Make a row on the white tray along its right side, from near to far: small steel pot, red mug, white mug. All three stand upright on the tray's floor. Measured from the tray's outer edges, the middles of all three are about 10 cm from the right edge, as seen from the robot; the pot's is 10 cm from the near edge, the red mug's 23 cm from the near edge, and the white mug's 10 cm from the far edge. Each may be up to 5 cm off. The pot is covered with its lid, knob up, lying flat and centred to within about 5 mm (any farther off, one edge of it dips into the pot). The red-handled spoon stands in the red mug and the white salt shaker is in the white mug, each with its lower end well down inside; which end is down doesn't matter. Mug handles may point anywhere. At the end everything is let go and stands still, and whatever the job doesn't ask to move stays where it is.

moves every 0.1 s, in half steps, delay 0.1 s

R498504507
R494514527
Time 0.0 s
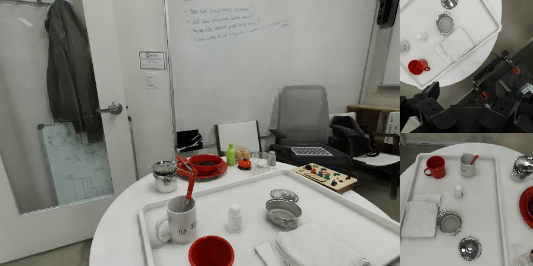C515 R581485328498600500597502476085

R486532557
R477554587499500498500
R469578608
R459602624497500497500
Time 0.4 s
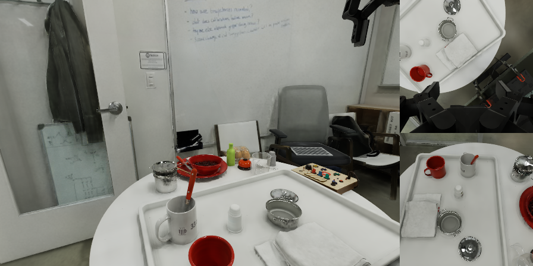C515 R578491339499600501597502476085

R451626631497500497500
R442650629496500495500
R437672620
R434692604498500494500
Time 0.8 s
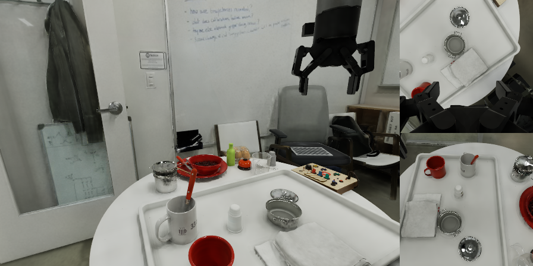C515 R569514363501600499597499476085

R435704585
R437710566498500494500
R441708546
R447696525499500496500
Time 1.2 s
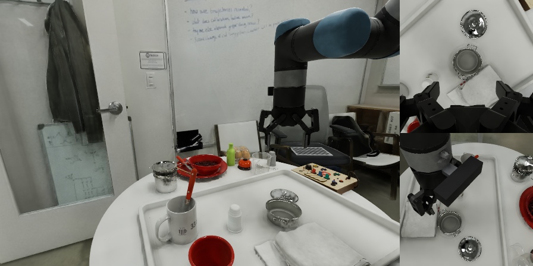C515 R557551379503600499597497476085

R456678507
R465650496499500496500
R476614491
R487572492
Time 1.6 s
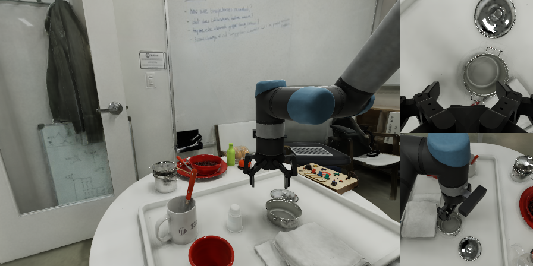C515 R549581381505600499597495476085

R496532493
R499510496
R499504496
R499504496
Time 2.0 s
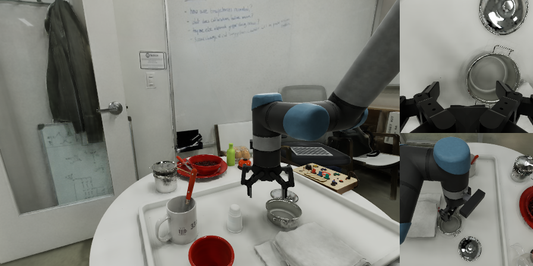C515 R548588380505600499597494476085

R501504496
R501502496
R501502497
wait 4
R501504497499500498484
R501504497500500500484
R501506497500500500469
R502506499500500500482
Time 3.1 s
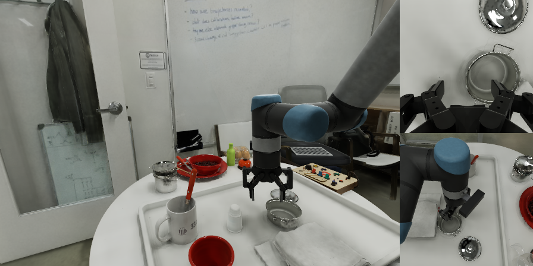C515 R548588380506600498597494476070

R502508499500500500469
R502508499500500500482
R500514500500500500478
R501522502500500500487
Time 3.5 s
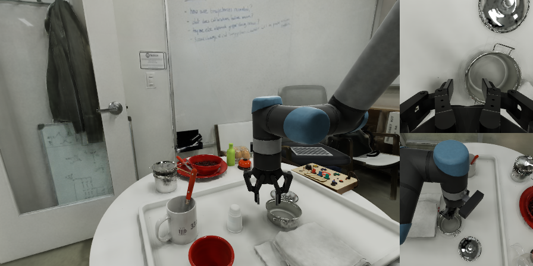C515 R549590379506600498597494476041

R501526502500500500491
R501524502
R499520503500500500495
R499518504
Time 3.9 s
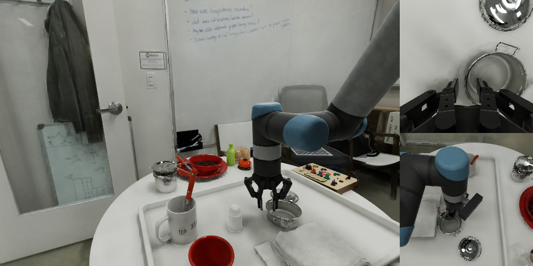C515 R549594379506600498597493476029

R499510504503500501472
R499504504503500501473
R499498503501500502474
R499498503500500500488
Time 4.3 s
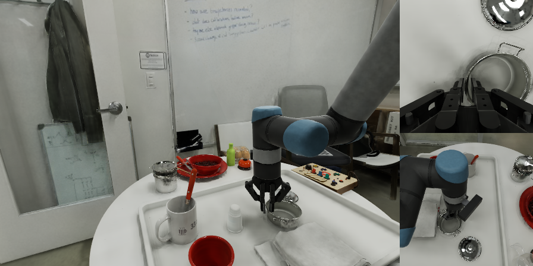C515 R549596379506600498597494476010

R501498502500500500492
R499496504500500500492
R499482503500500500492
R499470503
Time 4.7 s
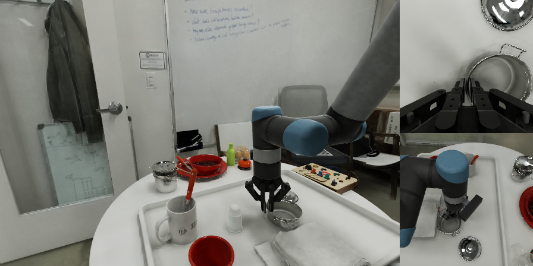C515 R549596379506600498597494476008

R518440498500506500492
R536420493500510500492
R547420489500514500492
R546438492502512499492
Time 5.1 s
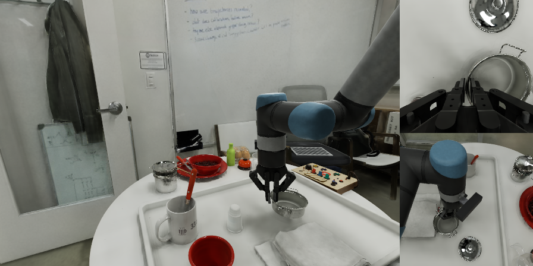C515 R552586379506600498596493472008

R530468495502508499492
R514484498
hold
hold
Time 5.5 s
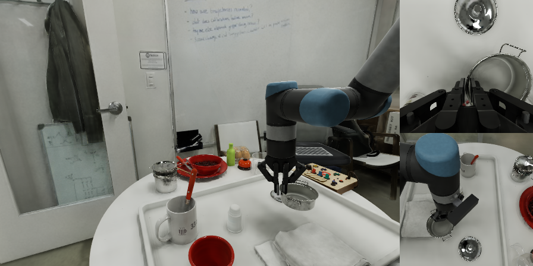C515 R557580378506600498594494468008

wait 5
R552518498500510500492
R663550485500530500492
R753574457500548500492
R727564442498546501492
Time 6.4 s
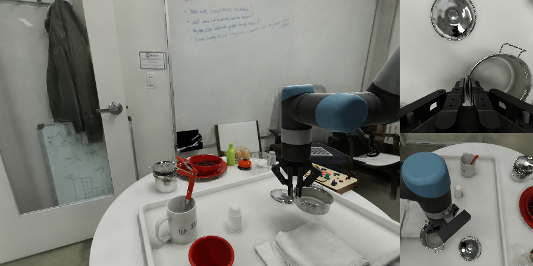C515 R574585376506600498590494457008

R616534462498524501492
R530510489501506502492
R498504501
R499504498
